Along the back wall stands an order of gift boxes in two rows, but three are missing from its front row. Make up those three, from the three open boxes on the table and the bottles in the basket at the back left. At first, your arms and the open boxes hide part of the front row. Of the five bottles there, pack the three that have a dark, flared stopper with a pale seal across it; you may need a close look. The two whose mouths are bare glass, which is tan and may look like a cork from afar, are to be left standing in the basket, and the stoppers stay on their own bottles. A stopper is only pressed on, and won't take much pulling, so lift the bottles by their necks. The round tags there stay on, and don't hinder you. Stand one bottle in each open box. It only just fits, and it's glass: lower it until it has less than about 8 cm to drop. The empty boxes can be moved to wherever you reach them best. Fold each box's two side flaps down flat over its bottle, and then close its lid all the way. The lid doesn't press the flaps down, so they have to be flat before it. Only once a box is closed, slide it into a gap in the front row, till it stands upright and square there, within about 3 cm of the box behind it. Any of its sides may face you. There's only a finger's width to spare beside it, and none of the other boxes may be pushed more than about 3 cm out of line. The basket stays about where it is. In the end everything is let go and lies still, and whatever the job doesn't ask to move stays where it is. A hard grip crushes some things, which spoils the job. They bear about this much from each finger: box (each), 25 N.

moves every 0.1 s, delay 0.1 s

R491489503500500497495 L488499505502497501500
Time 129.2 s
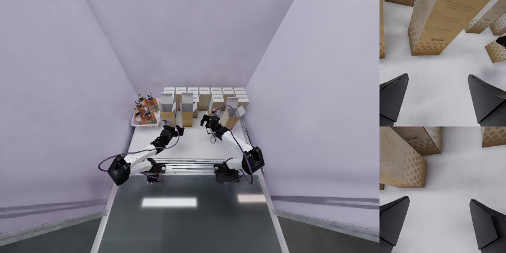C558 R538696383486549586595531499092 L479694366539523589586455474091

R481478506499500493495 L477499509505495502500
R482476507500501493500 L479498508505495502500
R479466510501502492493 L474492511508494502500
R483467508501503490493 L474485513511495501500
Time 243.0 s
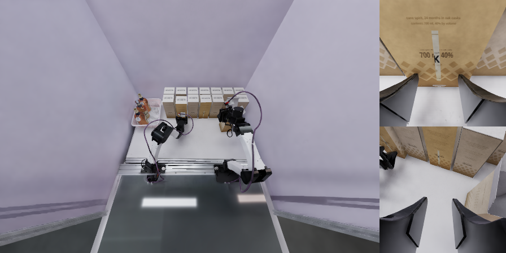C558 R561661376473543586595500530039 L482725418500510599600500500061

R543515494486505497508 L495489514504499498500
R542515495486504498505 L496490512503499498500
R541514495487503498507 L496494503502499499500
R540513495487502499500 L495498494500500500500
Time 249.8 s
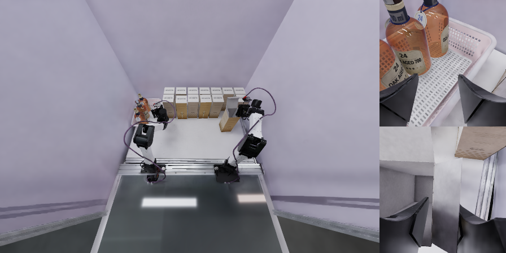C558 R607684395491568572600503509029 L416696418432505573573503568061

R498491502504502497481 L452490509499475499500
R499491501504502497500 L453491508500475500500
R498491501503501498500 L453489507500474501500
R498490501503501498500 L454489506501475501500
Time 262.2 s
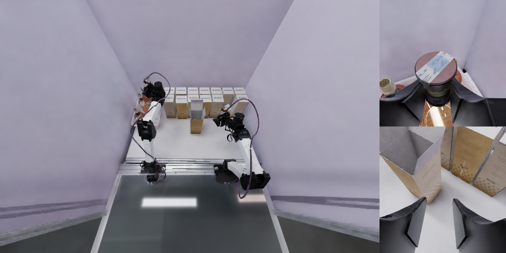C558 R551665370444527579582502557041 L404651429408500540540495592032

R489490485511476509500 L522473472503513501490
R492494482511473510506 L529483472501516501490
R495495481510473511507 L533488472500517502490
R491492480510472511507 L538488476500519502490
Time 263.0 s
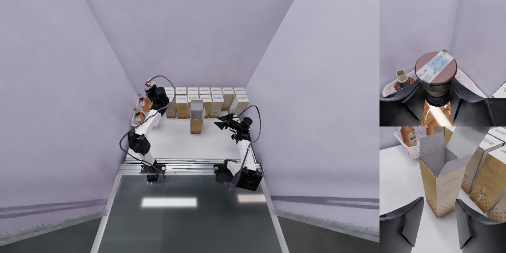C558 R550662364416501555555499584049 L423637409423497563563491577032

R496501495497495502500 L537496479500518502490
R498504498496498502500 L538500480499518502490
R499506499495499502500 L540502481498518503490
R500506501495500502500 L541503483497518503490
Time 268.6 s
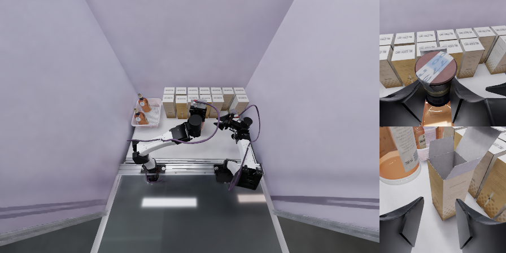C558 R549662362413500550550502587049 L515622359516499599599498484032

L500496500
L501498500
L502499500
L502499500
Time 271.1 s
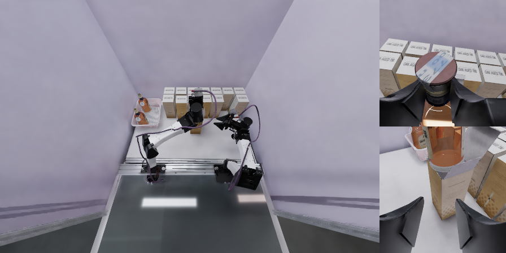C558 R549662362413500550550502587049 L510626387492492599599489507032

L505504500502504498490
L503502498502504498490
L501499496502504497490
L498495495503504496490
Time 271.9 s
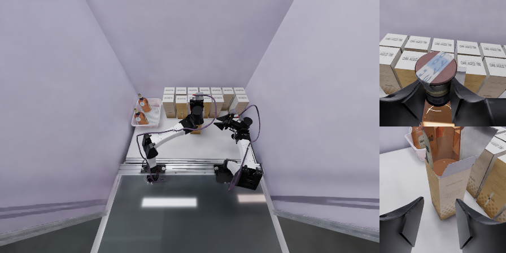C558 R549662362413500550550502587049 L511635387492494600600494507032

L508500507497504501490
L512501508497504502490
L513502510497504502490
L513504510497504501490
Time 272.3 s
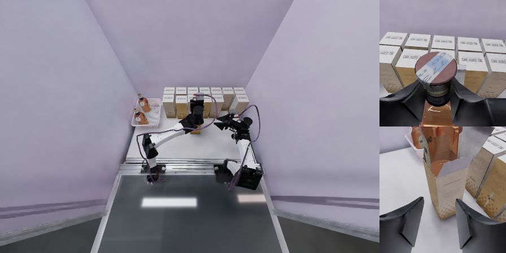C558 R549662362413500550550502587049 L511635387493496600600497506032

L514509512497503501490
L514510513497503502490
L513510514497502502490
L512509514497502501490
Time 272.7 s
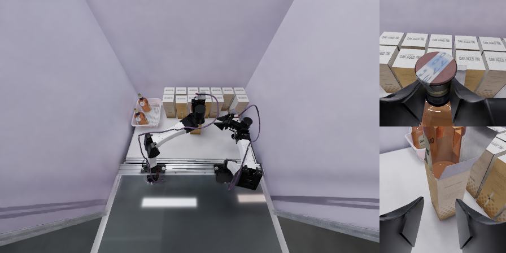C558 R549662362413500550550502587049 L514637388495498600600498505032

L510507513
L506504511
L504502509
L502500508
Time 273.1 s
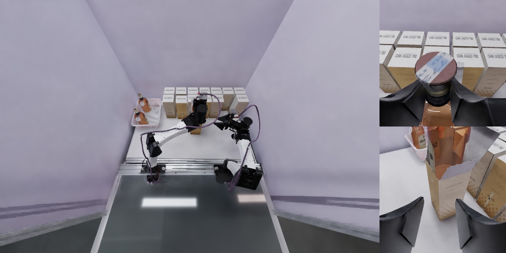C558 R549662362413500550550502587049 L516639390497500600600500503032

L501499508
L501499507
L501499507
L501500504
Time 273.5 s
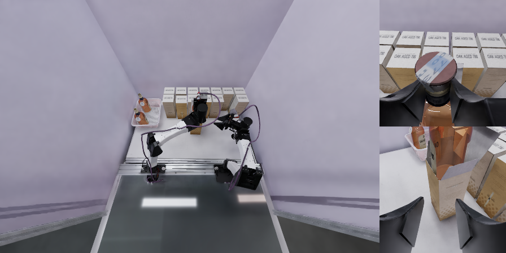C558 R549662362413500550550502587049 L517639391497500600600500503032

L501501502
hold
hold
hold
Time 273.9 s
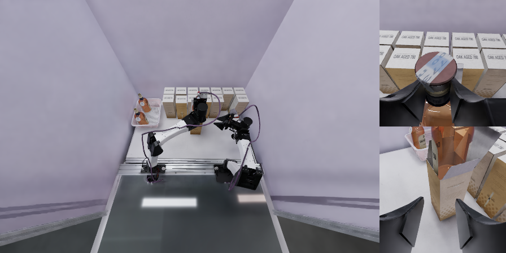C558 R549662362413500550550502587049 L517640392497501600600499503032

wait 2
L501506499502499498490
L501513499503499496490
L501525499503499496490
L500537498502499498490
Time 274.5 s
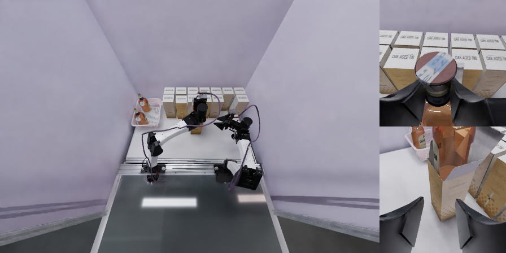C558 R549662362413500550550502587049 L517641393497499600600497503032

L497540496
L495534494
L494526493503499495490
L493521492504499494490
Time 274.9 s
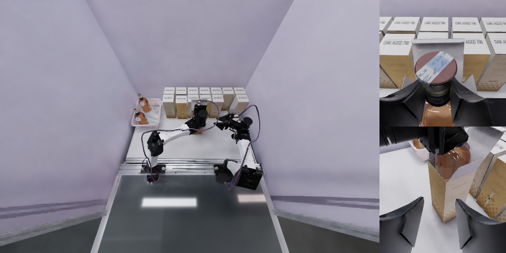C558 R549662362413500550550502587049 L519658393497502600600502503032

L492522492504499494490
L492525492504499495490
L492527492502499498490
L492528493501499500490
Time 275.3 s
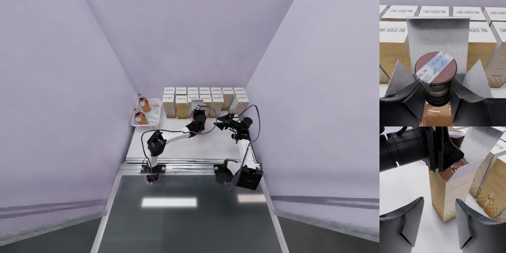C558 R549662362413500550550502587049 L518668393497501600600500503032

L493517494
L494510495
L495504495501499499526
L495504495501499499526
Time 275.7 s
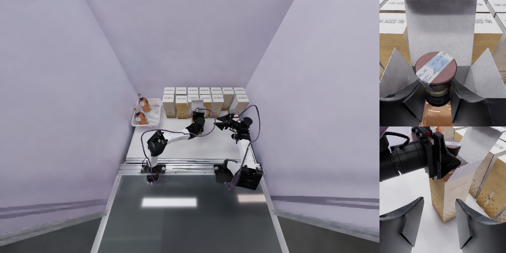C558 R549662362413500550550502587049 L517673392497501600600500503032

L495505495501499500525
L495525494495499509500
L498552497489499519500
L501567500486499524500
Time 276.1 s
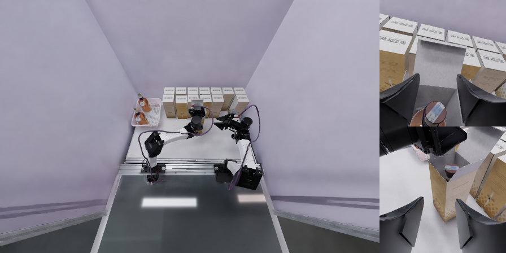C558 R549662362413500550550502587049 L516657391495489599597477502057

L502565501486499524500
L493544499486502522485
L483518497488504519485
L477497495490505514489
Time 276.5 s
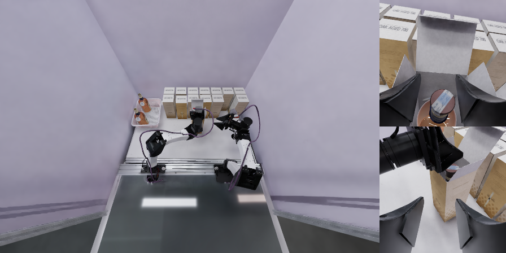C558 R549662362413500550550502587049 L515670391496497600600493504043

R499503507498505497492 L474483493491513509490
R499505515497510495492 L469481496490519506490
R499507524495516492482 L468491498488525506484
R498504530496520490488 L473501498486528507490
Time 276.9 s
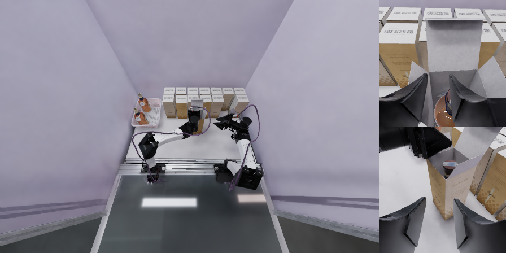C558 R548664364415503553553504585041 L508664391506501600600497494033

R500505535495523489480 L480509495485530508485
R503509538494525489488 L485514492484532509490
R505510539493527489481 L486516490483533509486
R507509540493527489489 L484514488483533509492
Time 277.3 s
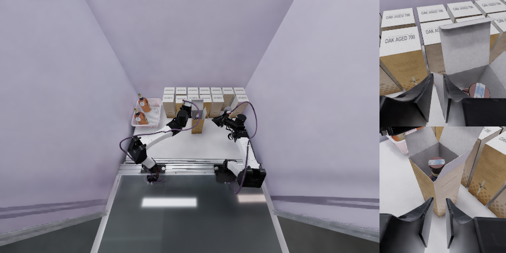C558 R545667371425514565566504575018 L499662393528510596596500472015

R507504535495525491484 L482514483485531509486
R508500531497521492492 L484513479487529508491
R509497525498518494500 L487510477490525507500
R507493518500513496500 L493507478492519505500
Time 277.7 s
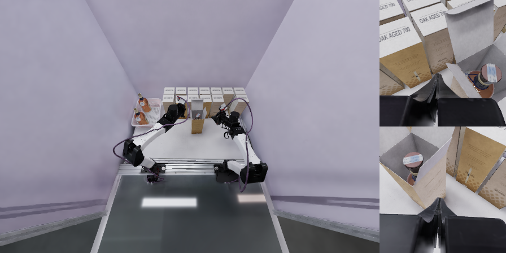C558 R546672379441527576579503561000 L492665393548522585587500451000

R505490513502508498500 L494509479494513504500
R503488509503505499500 L494511480495509503500
R501487507503503500500 L490511482495506503500
R499486507503502501500 L487508485496504502500
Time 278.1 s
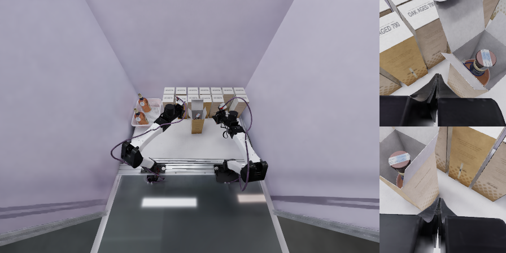C558 R547673381448530580584502554000 L492667390557526578581500441000

R498485506504501501500 L487504487497503502500
R498487506504501501500 L487505486498502502500
R499491504 L488505487498502502500
R499494503 L490503489498502501500
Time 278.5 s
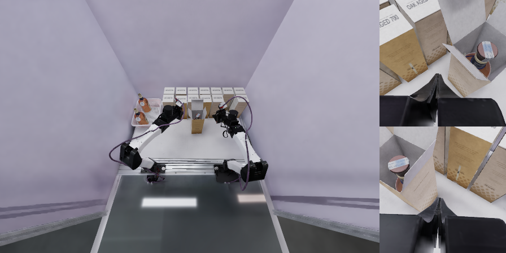C558 R547671382449529581585501553000 L489669388558527577580500440000

R499495503 L492499492
R499495502 L493498493
R499496501 L494498493
R500498501 L494498493
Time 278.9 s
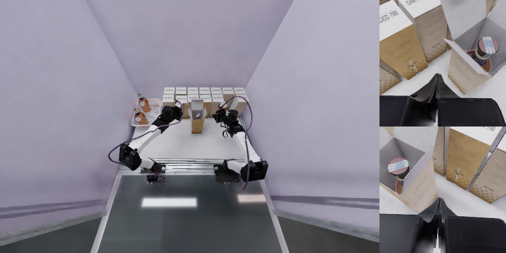C558 R547670383449528581585501553000 L488670388558528576579500439000

L494497493
L495497493
L497500494
L499504496
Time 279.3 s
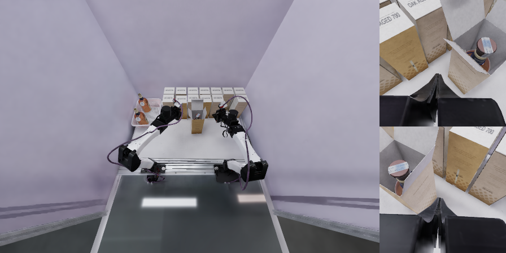C558 R547669383449527582585500553000 L487668386559527576579500439000

L499507499498500502500
L500506500
L500504501
L500503502
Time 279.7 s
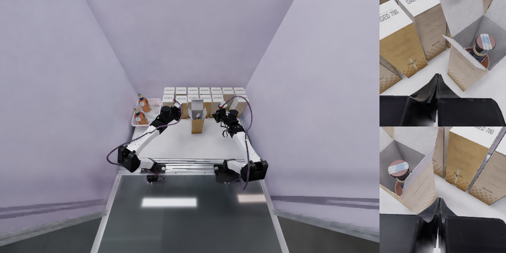C558 R547669383449527582585500553000 L487669385559529575579500438000

L500502502
L500502502
L500502502
L500502502
L500501502
L500501502
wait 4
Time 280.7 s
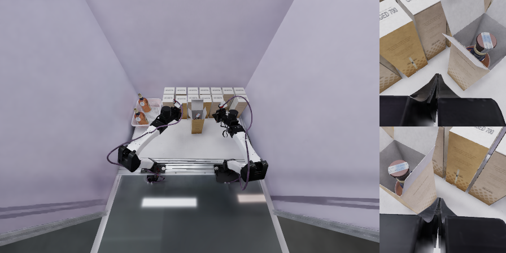C558 R547669383449527582585500553000 L487670386559529575579500438000

L500498500
hold
R492502507499497500500 L510502504500495500500
R484502514499494500500 L520505507500490500500
R475501520499492500500 L532503509500490499500
R466496520501490500500 L540496507501491498500
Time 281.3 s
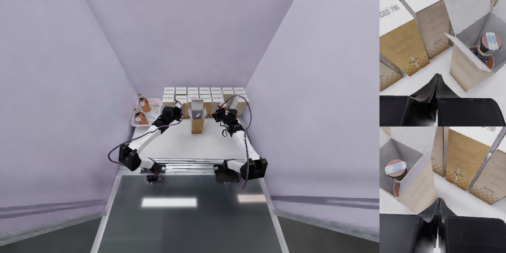C558 R546673386448531580584502554000 L491675386555533577581502442000

R459488511504491501500 L539482509503492496500
R456482504505493501500 L538470510504493494500
R458483500505496501500 L537471508504495494500
R462486501505500501500 L536479506503496494500
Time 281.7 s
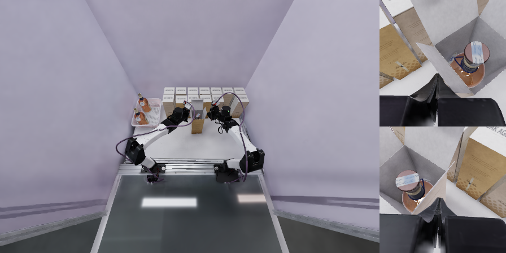C558 R534673388441531575579502561000 L502674388552533579583504444000

R470495503504502501500 L532491504501496495500
R474502504503503501500 L531497503501497496500
R484509505502503502500 L523502502501498495500
R493516505502503502500 L514507501501498495500
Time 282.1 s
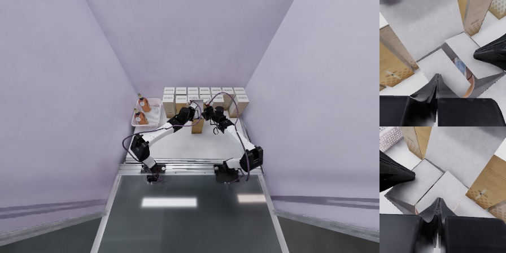C558 R524672388440529574578500563000 L511675389551532580584504446000

R498523504501503501500 L507514499500498496500
R499527502 L504522498499498497500
R499522501 L504522497
R499522499497502499500 L503522495496499500500
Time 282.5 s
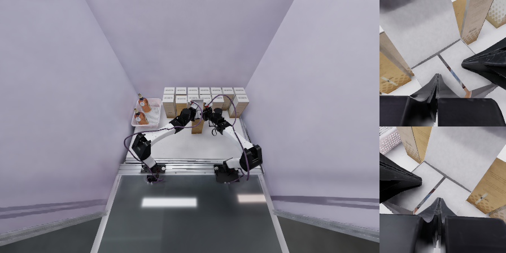C558 R523674389440524576579499562000 L513675391551525582585503447000

R500522498495501498500 L502522494494500502500
R500522497494501498500 L502522494494500503500
R506506497494501498500 L496505493493500503500
R512489497494501498500 L491489493493500503500
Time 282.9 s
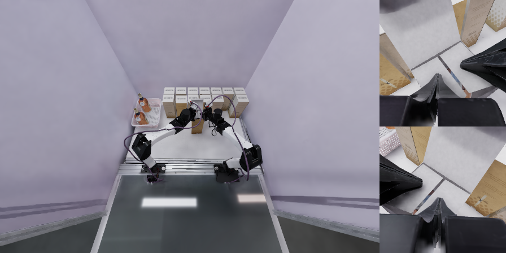C558 R523674390440522577579499561000 L514675391551523583585502447000

R525487498494501497500 L478487492493500503500
R536485498495500498500 L466485491495500502500
R540486506498495500500 L459484490497501500500
R536484509501489501500 L457482491
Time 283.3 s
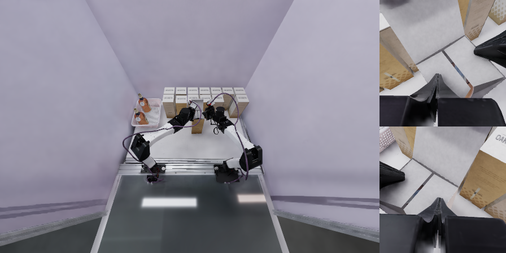C558 R530674391444529578581501558000 L509675390549529582585503448000

R518480518504479502500 L473482491
R503482525506472502500 L489484492501503498500
R492490529505468503500 L499488492501503499500
R490494526504467503500 L501490493501503499500
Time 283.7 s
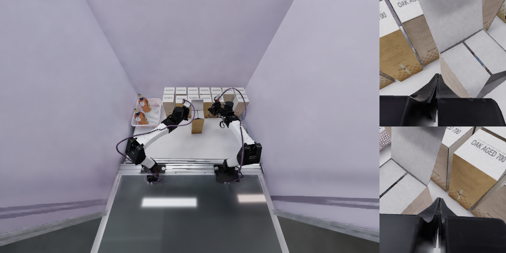C558 R540670400435526571574502567000 L500673390548530582586501449000

R491491513504473503500 L500489494501503499500
R493486509505475503500 L500488495502503499500
R494485505505478503500 L500488495502502499500
R495485508504479503500 L499487497502501498500
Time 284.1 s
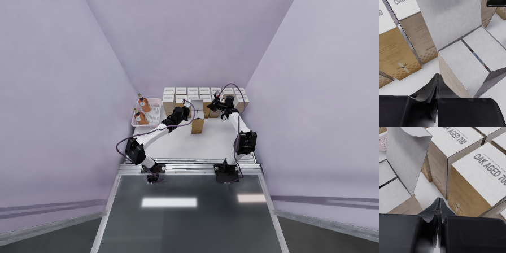C558 R538671409420523556558503581000 L500673389549532581585501448000

R498491507502482502500 L499489498
R499495503501485502500 L500494500
R499495500500487502500 L501498501
R499494499500488502500
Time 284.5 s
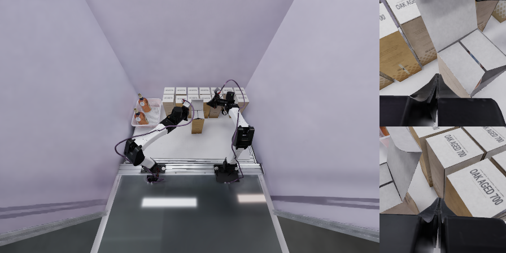C558 R538670414413521545547502588000 L500670388551530581585501447000

R500493501501489502500
R501494501500489502500
R502496500500489502500
R502496498499491502500
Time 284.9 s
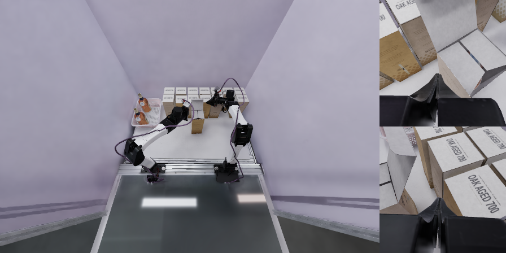C558 R537669416410519539540501592000 L500670388551530581585501447000

R501496494499493502500
R501496492499495502500
R501494492500496502500
R501494493500496502500
